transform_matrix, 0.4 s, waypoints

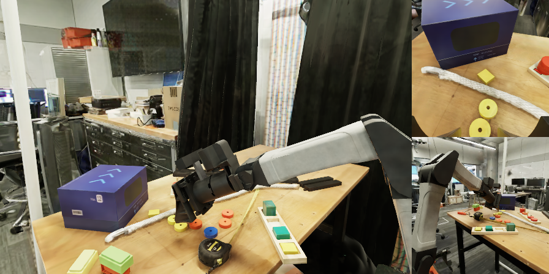R 511 156 46, 83 25 -50, 29 -96 0, 51. Camera 67 476 393, 72 -66 -23, -68 -73 -2
matrix: 0.479 0.293 0.827 0.511 0.145 -0.956 0.254 0.156 0.866 -0.001 -0.501 0.046; gripper: 0.051

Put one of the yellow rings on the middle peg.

matrix: 0.507 0.293 0.811 0.522 0.159 -0.956 0.246 0.157 0.847 0.005 -0.531 0.021; gripper: 0.050
